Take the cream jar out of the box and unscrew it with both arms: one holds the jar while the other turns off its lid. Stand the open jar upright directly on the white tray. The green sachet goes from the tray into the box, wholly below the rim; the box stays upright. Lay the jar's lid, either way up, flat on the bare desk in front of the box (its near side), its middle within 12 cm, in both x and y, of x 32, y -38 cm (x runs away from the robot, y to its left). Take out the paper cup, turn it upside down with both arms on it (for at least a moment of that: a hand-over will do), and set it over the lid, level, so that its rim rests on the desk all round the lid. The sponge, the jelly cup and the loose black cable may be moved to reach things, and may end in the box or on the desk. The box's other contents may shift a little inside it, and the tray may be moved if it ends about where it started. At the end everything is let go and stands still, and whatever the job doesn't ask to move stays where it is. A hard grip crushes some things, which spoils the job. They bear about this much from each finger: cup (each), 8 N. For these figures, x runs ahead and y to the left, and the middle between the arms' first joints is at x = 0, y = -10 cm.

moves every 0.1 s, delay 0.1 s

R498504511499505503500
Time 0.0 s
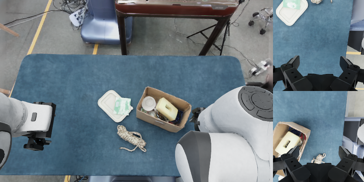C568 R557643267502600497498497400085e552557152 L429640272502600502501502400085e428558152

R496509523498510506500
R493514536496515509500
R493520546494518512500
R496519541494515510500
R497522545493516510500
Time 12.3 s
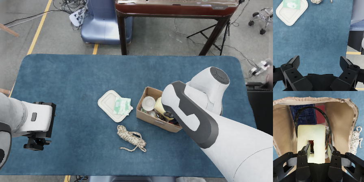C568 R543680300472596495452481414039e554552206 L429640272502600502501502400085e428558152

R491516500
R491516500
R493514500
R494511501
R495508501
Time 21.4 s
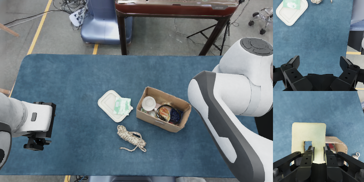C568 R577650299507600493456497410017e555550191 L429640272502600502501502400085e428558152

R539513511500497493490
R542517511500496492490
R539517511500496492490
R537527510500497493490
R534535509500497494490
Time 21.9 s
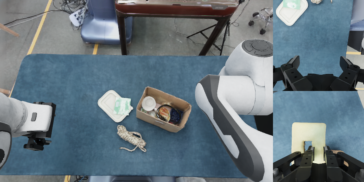C568 R590653300518598493458501409017e556550195 L429640272502600502501502400085e427558152

R527546508500498496490 L509501502500505500460
R519554506500498497490 L519503505500510501460
R513551504 L523503506499512501460
R508552502 L530505509499516501460
R506552502 L533506512499518501460
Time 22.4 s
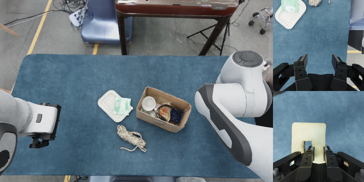C568 R596668302522597493461502408017e558552203 L434640272501600502493502400044e426558152

R505551501 L533507514499519501460
R505553501 L536508516498519501467
R505556501 L538508518498520501484
R505553501 L537508518498519501500
R506552501 L542508520497522501500
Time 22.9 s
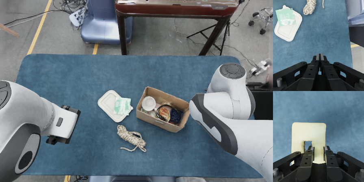C568 R596684302523597493462502408017e560555213 L445642274498600502470502404001e425556157

R506550501 L546509521497524501500
R506538501 L537507518497519500500
R506535501 L540508519497520500499
R506533501 L542509519497522500499
R506525501 L535507517498518500499
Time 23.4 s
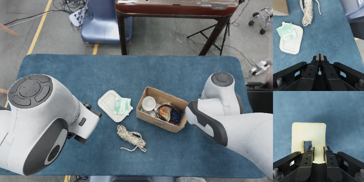C568 R596697302522597492462502408017e562559221 L458643277496600501447499415001e425553165

R506527501 L540508518498519500499
R506528501 L543509519498521501499
R506524502 L535507517498518500499
R505523501 L539508518497520501499
R505520502 L542509519497522501499
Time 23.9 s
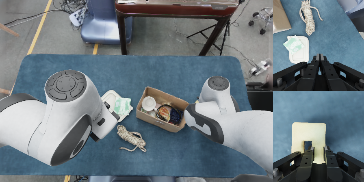C568 R596704302522597492462502408017e563561226 L471645280495600501430497429001e427551174

R506516503 L535508517498518501499
R506515503 L540509519498520502499
R506515503 L542510520498522502499
R506514503 L534508518499519502499
R506513503 L538509520499520503499
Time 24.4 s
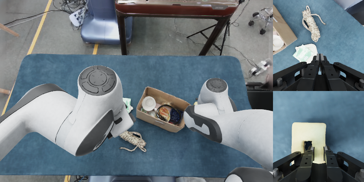C568 R596706301522597492461502408017e563562228 L484647283494600500415495447001e430550183

R506511504 L541510521499522503499
R506509504 L534508519499518502499
R506508504502502500517 L539509520499520502499
R506508504502502500517 L541510521499523503499
R505508503501501500517 L534509518499519502499
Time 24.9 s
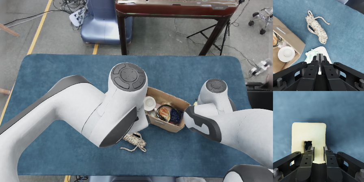C568 R596707302522597493461502408021e563563228 L495648286492600500406493466001e434550191

R501495502500500500508 L539510519499520502499
R496481502 L542510520499522503499
R495477502 L534508518499519503499
R494470495500498501488 L540509519499520503499
R493465488499496501488 L543510519499522503499
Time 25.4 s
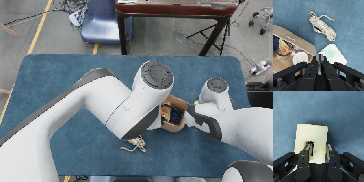C568 R598707304523597494460504408033e563563228 L509650289490600502401491490001e440552201

R492468486499496502488 L535508516499518502499
R494468474498492503500 L539509517498520503499
R497470464498489505500 L541509518498522503499
R497476464498490505500 L533508516498519503499
R500474456498488506500 L534509515498518503499
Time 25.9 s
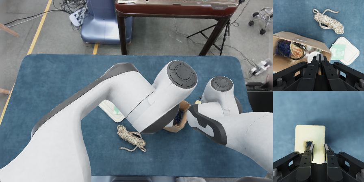C568 R599700301523597495468503405021e563559222 L522652293490599505402489514001e446554209

R501472452499486508500 L532510515498517504499
R500472453499486508500 L530509514498516503499
R501470449500484508500 L529514513498515503499
R501469448501483508500 L526519512498514503499
R500471450501484508500 L522521511498512503499
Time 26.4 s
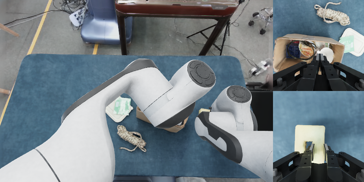C568 R603693288518598496486498401021e563554209 L531655295489599506406488532001e451558216

R500471449501484508500 L518529510499510503499
R500471447501483509500 L515536509499508502499
R499473450501484508500 L513537509500506501499
R499473448500483509500 L511541508500505500499
R498472447500482509500 L509544508500504500499
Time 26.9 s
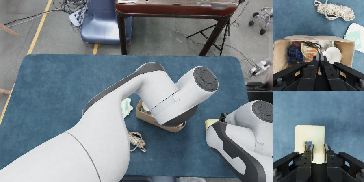C568 R608686273512599498506498400021e561551193 L535666296487599505409486539001e455562222

R496474451501483509500 L506541507
R495474451501483509500 L505539505
R494474450501483509500 L503537504
R491480460502486508500 L502527504
R490482464502488508500 L501526504
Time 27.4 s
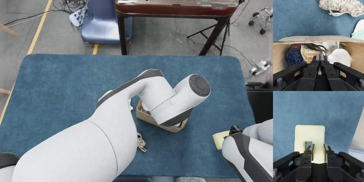C568 R613678259506600498525496403021e558550178 L536678297487599504410487541001e458566227

R490484467502488507500 L501526504
R488488474502490506500 L502526504
R487491481502493505500 L502527503
R486494487502495504500 L502526503
R485497489501496503500 L503525503
